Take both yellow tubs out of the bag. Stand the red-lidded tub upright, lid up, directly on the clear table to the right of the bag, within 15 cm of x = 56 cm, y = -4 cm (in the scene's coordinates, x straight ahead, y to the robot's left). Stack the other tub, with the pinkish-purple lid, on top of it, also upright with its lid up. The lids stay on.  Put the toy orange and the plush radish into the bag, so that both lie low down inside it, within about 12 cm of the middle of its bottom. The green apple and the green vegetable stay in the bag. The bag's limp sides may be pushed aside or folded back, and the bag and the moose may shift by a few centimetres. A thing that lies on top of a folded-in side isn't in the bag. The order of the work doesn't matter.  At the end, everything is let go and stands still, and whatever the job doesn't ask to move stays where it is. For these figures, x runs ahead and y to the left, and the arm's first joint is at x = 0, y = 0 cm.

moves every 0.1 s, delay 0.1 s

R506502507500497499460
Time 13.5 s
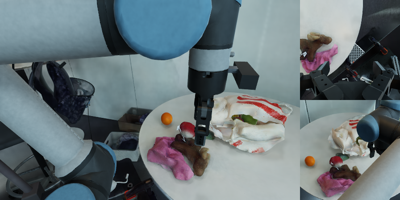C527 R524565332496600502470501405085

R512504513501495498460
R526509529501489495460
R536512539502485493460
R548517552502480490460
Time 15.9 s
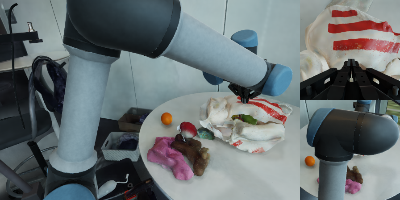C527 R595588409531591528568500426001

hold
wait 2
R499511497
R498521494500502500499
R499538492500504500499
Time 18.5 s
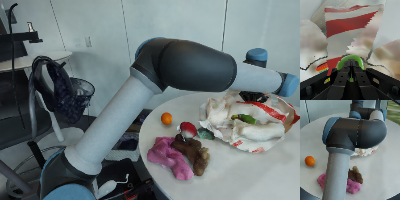C527 R616614433520596519569500427001

R458493481498486501499
R477496506499480501499
R486498524499474501499
R497500542499472501499
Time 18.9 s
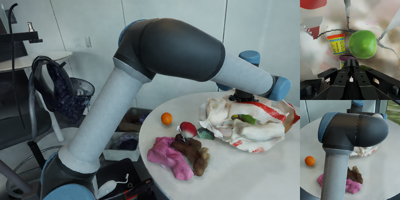C527 R605614432513597521584501446001

R498503544498474500499
R504503544500483499499
R506502542501489499499
R508502541502495500499
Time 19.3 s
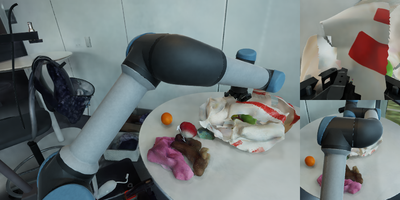C527 R605615448508597523595500468001

R508503541501495500499
R508503541501496500499
R508503540501496499499
R505502527501496500499
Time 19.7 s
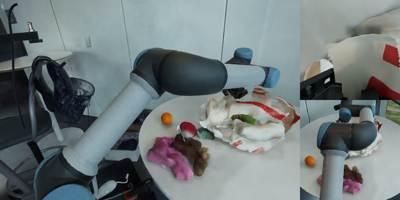C527 R608616462507597524596500473001

R502502513500496500499
R495500483498494501499
R491498463496492500499
R486495439493489501499
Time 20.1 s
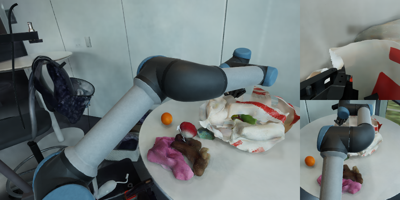C527 R606618460504597522598501480001

R486491431492488500499
R485491436492488500499
R486490448494489499499
R477492479494485499499
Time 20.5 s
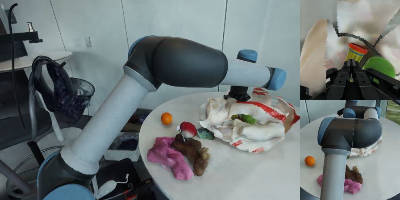C527 R600617438500599513600501495001

R468493500494480499499
R462494521494478499499
R462495524494480499499
R469495527496487498499
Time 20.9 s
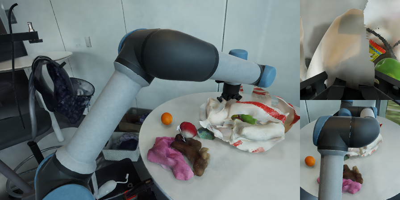C527 R588616441498600505598501519001

R475496528497492498499
R480497529499496499499
R480498529499496499499
R480499529499496500499
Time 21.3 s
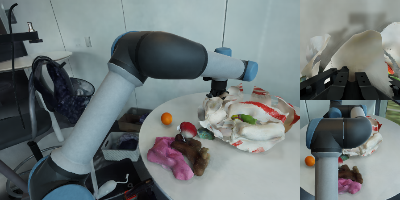C527 R579616452499600502596500528001

R480500529498497499499
R483500526
R486500521499499499499
R501498503500503500499
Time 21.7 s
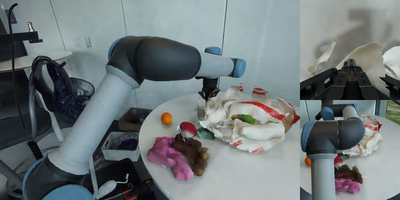C527 R572616461500600501595500530001

R514496486500508500499
R533492467500518500499
R542486459501525499499
R546480460503531499540
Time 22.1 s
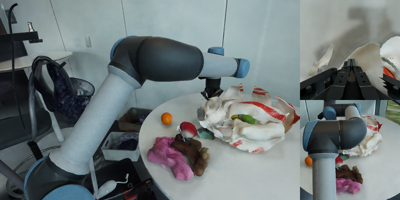C527 R581615453499600500599501513001

R543477465504533499540
R541475471504534499540
R541475473504534499540
R532478479504527499533
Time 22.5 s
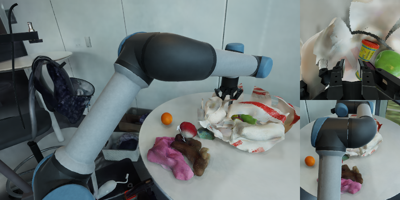C527 R595609441501600504596500472039

R524482485503520499521
R512487492502510499509
R507490496501505499500
R502494499
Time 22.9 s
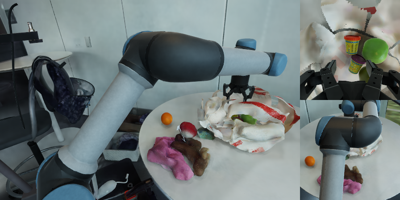C527 R601606438502600506590501456060

R502493499
R502494499
R502494499
R501495500
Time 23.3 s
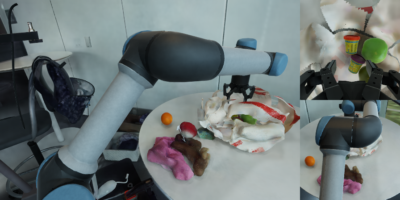C527 R601606438502600506590501456060

R501496500
R501498500
hold
hold
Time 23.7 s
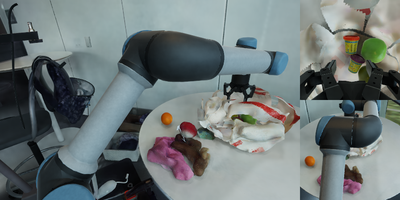C527 R601605438502600506590501455060

hold
R502507504497500501500
R503515508494500502500
R506531517489501505500
R506544522486502507500
R505548521487502507500
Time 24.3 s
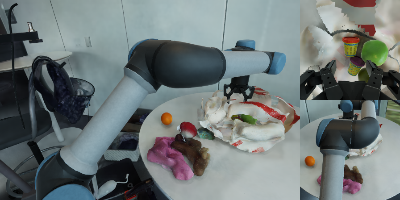C527 R604612442498600496589500454060

R502546514489502505500
R499540505494501503500
R497537501497500502500
R496532498
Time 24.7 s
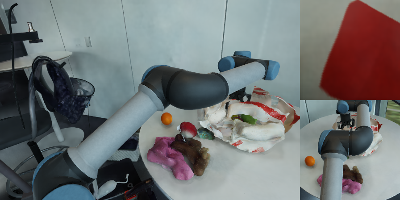C527 R604625445494599487588499453060

R497526498
R498518498
R497513499
R498507499
